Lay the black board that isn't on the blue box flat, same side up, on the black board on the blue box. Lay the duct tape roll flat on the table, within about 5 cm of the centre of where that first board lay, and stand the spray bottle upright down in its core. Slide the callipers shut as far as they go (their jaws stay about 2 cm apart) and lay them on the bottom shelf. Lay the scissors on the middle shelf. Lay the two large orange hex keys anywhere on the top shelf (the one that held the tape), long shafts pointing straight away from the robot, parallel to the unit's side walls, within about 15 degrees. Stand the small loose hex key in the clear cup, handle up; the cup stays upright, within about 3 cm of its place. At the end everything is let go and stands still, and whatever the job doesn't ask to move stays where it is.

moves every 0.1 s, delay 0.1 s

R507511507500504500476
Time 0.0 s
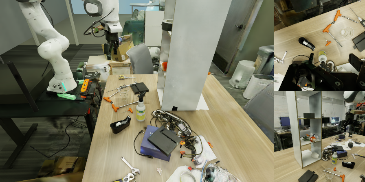C536 R462597465493600500529502596079e353510497

R515521515500508500476
R522531522500511499480
R521528521500510499489
R522530522501511499500
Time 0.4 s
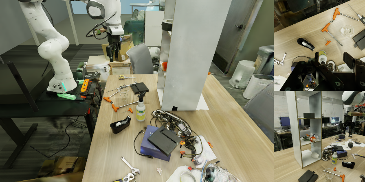C536 R465602468493600500535503594057e355510497

R523530522501512499500
R525533524501514498500
R520526520501512499500
R520528521500512499500
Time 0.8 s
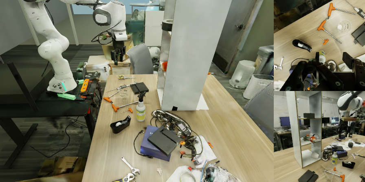C536 R471613475493600500545503589056e363510497

R522529522500513499500
R525533525500515498500
R520527521501512498500
R520529522501512498500
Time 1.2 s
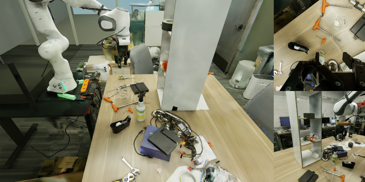C536 R477621481494600500555503583056e370510497

R520530522501513498500
R522533525501515498500
R518527521501512499500
R519529522500513499500
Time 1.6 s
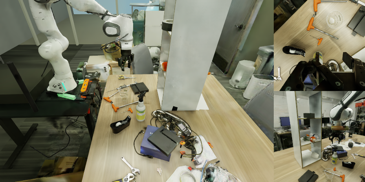C536 R481629486495600501563502577056e376511497

R520530523500514498500
R524533526500516498500
R520526521500513498500
R520528522500512499500
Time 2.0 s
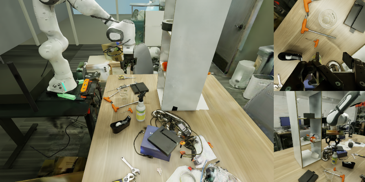C536 R485639494497600501573502568056e384514498

R522529522500512499500
R525533524500513498500
R522527520499510499500
R521529521499510499500
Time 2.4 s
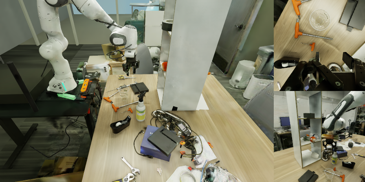C536 R490648500497600501580501560056e392517499

R522531521499510499500
R524534523499510499500
R521528518499508499500
R521530519499507499500
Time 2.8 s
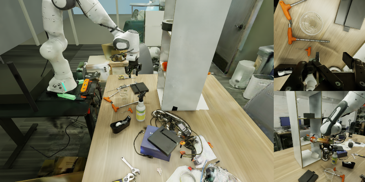C536 R493657507498600501585501552056e400521501

R522531521499508499500
R524534524499508499500
R521528519499507499500
R521530520499507499500
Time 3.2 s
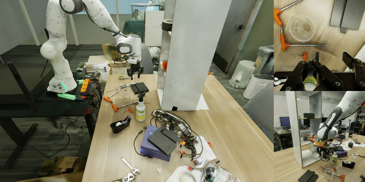C536 R497665512498600501588501547056e406525503

R522532520499507499500
R523536522498507499500
R521529518498506499500
R521531518498506499500
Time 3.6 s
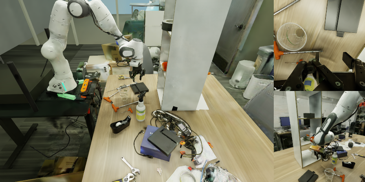C536 R501675520498600501591501541056e414532506

R522533519499506498500
R523534520499506498500
R521530516499505499500
R520527515499505499500
